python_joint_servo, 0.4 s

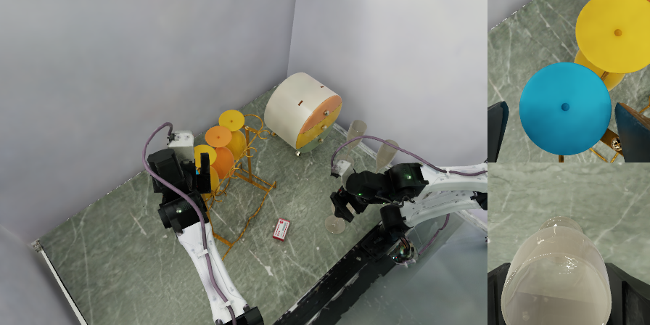R joints 50 41 40 -58 23 32, 143 -212 142, 60 10 -79, 19 -98 2, 70. L joints -15 95 108 -46 17 15, 423 156 355, 70 -49 -51, -60 -80 -5, 86. Camera -65 369 1153, 43 -37 -82, -65 -76 0
right.servo_j([0.872, 0.721, 0.696, -1.012, 0.405, 0.554])
right.gripper.move(0.070)
left.servo_j([-0.260, 1.654, 1.883, -0.810, 0.300, 0.257])
left.gripper.move(0.086)

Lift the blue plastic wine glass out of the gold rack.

right.servo_j([0.866, 0.741, 0.694, -1.018, 0.388, 0.554])
right.gripper.move(0.055)
left.servo_j([-0.274, 1.646, 1.843, -0.773, 0.284, 0.256])
left.gripper.move(0.082)
